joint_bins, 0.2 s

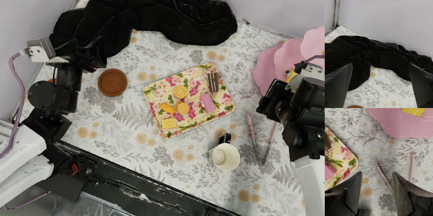R joints 9 91 74 -33 6 7, 402 -245 166, 65 1 -76, 2 -100 0, 47. L joints -14 56 24 38 -27 -21, 351 299 258, 96 26 10, 20 -90 39, 86. Camera 153 2 765, 19 8 -98, 36 -93 0

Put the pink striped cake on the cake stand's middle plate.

137 121 107 146 116 115 140 128 128 128 128 128 128 255
